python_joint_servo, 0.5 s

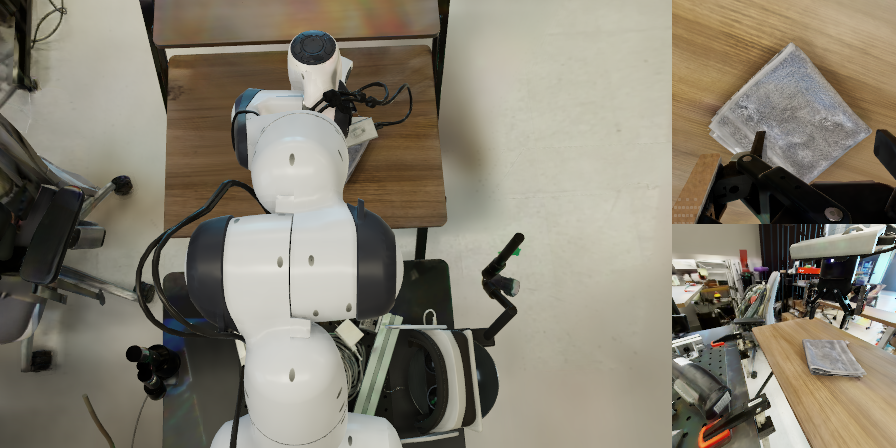R joints 1 25 -2 -121 0 145 -22, 577 -15 145, -2 -2 -100, -36 93 -1, 88. Camera 99 -47 1297, 25 0 -97, -1 -100 -1
arm.servo_j([0.014, 0.439, -0.037, -2.105, 0.007, 2.534, -0.376])
arm.gripper.move(0.088)

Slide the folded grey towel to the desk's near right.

arm.servo_j([-0.015, 0.577, -0.012, -1.973, 0.027, 2.555, -0.446])
